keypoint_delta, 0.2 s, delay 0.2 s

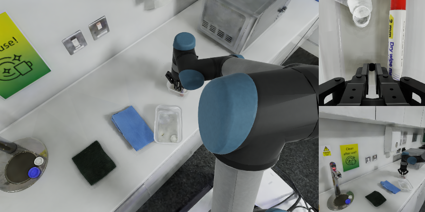R 83 804 523, 0 100 0, 90 0 -43, 8. Camera 832, -1 88 47, 100 1 0

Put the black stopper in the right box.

R500501499487499507514499494
